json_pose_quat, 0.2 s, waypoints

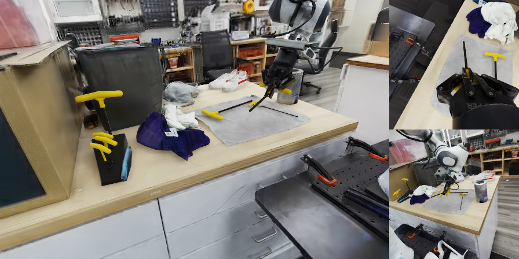R 462 17 118, -13 56 -82, 93 35 9, 12. Camera -104 561 374, 82 -33 -47, -40 -91 -6
{"arm": {"position": [0.462, 0.017, 0.118], "rotation": [0.220, -0.534, -0.790, -0.204], "gripper": 0.012}}

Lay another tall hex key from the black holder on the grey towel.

{"arm": {"position": [0.471, -0.010, 0.055], "rotation": [0.257, -0.545, -0.770, -0.209], "gripper": 0.000}}
